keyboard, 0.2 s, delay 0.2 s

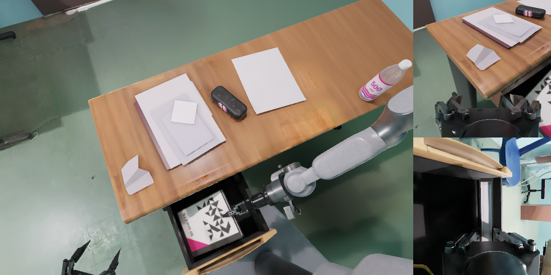R 80 874 11, -77 54 -34, -50 -84 -20, 20. L -270 674 -71, 16 67 73, 98 -1 -22, 87. Camera 1024, 1 94 34, 100 -1 0

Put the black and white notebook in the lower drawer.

R> a3 f10 s1 x20
